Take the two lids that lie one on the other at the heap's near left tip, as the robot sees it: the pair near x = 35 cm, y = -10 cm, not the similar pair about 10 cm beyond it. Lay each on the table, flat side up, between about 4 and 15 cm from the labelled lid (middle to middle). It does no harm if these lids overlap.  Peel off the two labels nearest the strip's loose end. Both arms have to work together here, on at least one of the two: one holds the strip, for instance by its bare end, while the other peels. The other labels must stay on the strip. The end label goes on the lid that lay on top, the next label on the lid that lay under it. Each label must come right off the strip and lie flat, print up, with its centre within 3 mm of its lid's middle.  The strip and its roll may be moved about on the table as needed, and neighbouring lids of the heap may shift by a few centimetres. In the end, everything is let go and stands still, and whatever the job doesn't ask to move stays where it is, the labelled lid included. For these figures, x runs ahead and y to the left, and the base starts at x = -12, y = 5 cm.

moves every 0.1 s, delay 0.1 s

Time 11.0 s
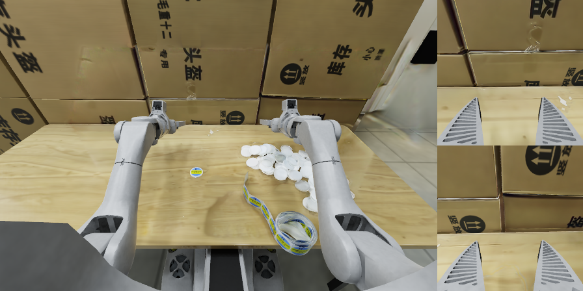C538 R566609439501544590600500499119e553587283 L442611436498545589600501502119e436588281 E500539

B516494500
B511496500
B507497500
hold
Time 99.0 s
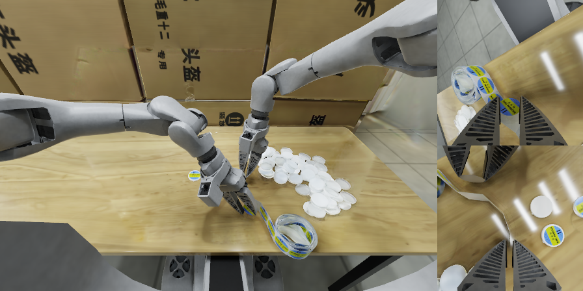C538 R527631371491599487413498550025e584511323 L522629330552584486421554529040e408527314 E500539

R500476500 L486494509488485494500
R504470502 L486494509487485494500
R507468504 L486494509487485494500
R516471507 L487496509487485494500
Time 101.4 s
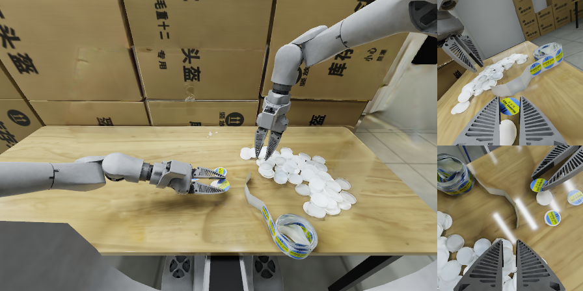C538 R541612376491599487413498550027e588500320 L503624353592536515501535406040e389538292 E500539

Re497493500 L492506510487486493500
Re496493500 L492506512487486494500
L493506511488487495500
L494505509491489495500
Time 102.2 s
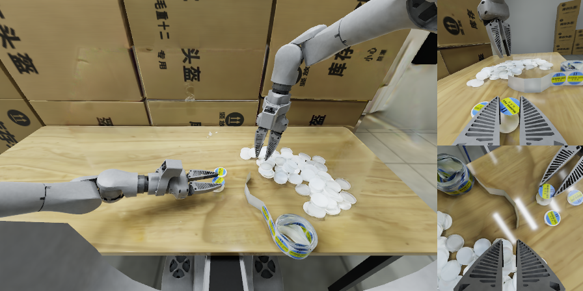C538 R542612376491599487413498550027e587499320 L499625360590529532531509405040e388541288 E500539

L496503505494494497500
L496503506495494498500
L497503505495494498500
Re498495500 L498502503497497499500
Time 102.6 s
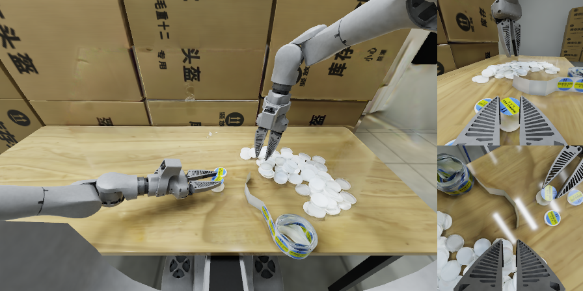C538 R541612376491599487413498550027e587498320 L498626362588529537539500408040e387541287 E500539

Re498495500 L499502501
hold
hold
hold
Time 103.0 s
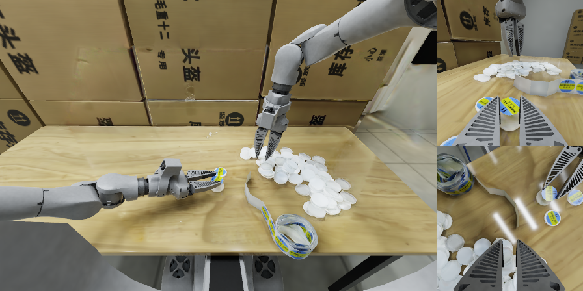C538 R542612376491599487413498550027e587498320 L498626362588529538539500408040e388542287 E500539

L500506501
L501511501
L502508499
L502506498
L501507499
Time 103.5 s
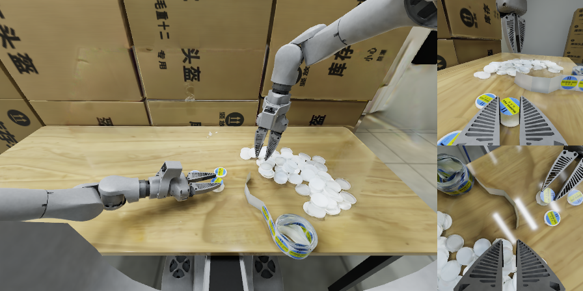C538 R541612376491599487413498550027e587498320 L498630362588529538540499408040e389543288 E500539

L501505499
L502504498
L501504498
L501504498
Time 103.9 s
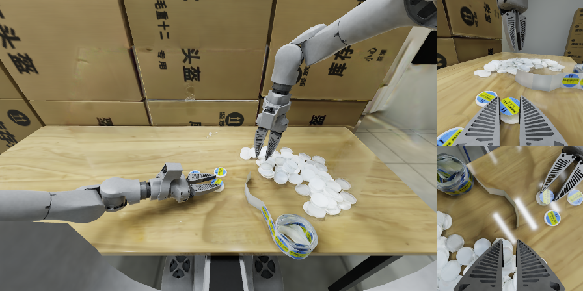C538 R541612376491599487413498550027e586498320 L498632363588529538540499408040e390545288 E500539

L502505498
L502505497
L502504497
L501502497
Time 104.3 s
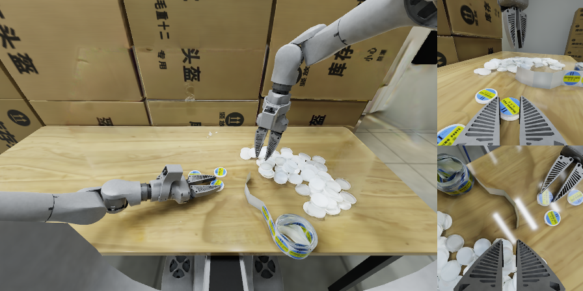C538 R541612376491599487413498550027e586498320 L498634363588529538540499409040e390546289 E500539

L501501497
L501500498
L502500498
L502499498
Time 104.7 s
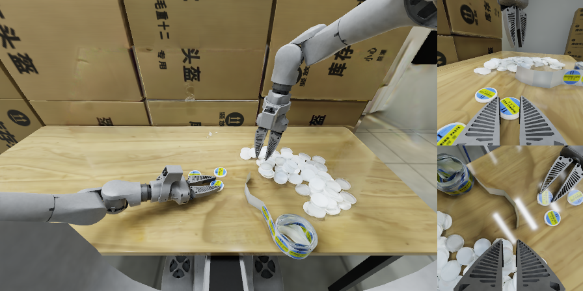C538 R541612376491599487413498550027e586498320 L498634363588529538540499408040e391546289 E500539

L501499498
L501500498
hold
hold
hold
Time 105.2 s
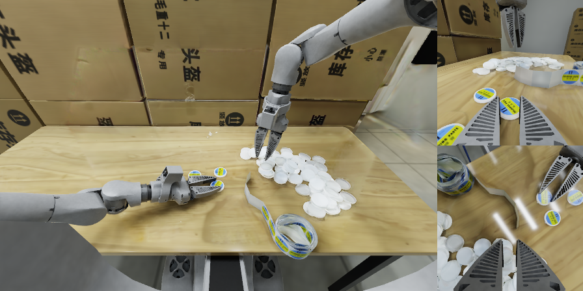C538 R541612376491599487413498550027e586498320 L498634362588529538540500408040e391547289 E500539

hold
L500500500500500500514
L500500500500500500509
hold
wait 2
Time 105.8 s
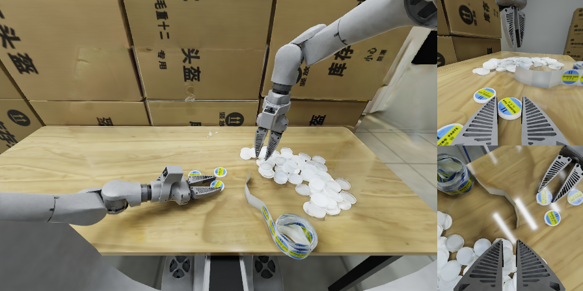C538 R541612376491599487413498550027e586498320 L498634362588529538540500408049e390546288 E500539

hold
L501495497499499499500
L503490494497499499500
L505493488494497498500
L506497485492496497500
L504503489494497498500
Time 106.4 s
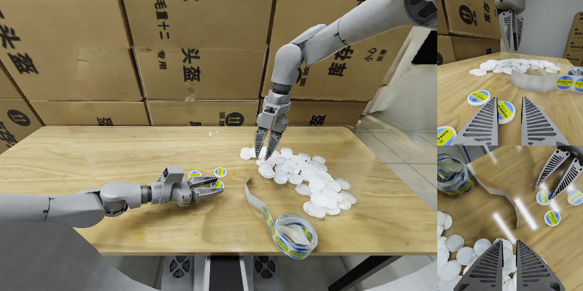C538 R541612376491599487413498550027e586498320 L501631357588529538541493409049e389545287 E500539

L500507497497498499500
L498508502
L499507502
L499496501
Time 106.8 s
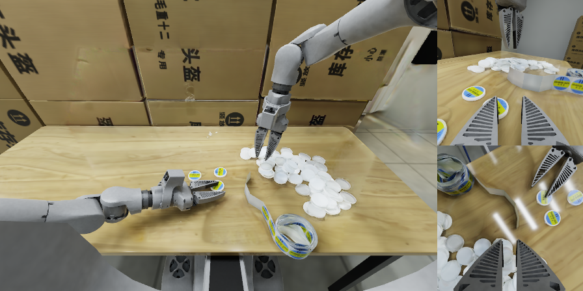C538 R541612376491599487413498550027e586498320 L501633356588528538542491410048e388545286 E500539

L498487501
L489480504502504501500
L480476508505508502500
L471475513507510503500
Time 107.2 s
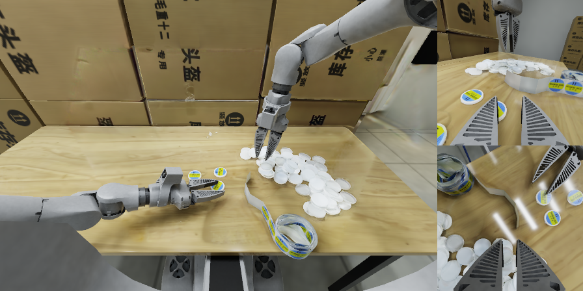C538 R541612376491599487413498550027e586498320 L498628355590529532536492407048e387542285 E500539

L468475514508511503500
L479484512505506501500
L492492510
L500496504
